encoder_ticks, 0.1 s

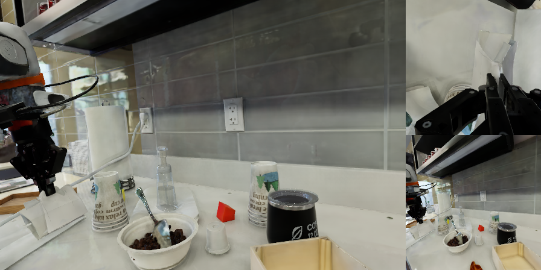R joints 25 -26 30 -155 6 130 15, 284 -244 134, -12 -10 -99, 84 53 -15, 9. Camera -322 -135 276, 71 -70 -9, -70 -71 -7
2330,1757,2387,289,2116,3526,2223,9

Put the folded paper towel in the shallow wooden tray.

2307,1796,2428,414,2125,3431,2390,0
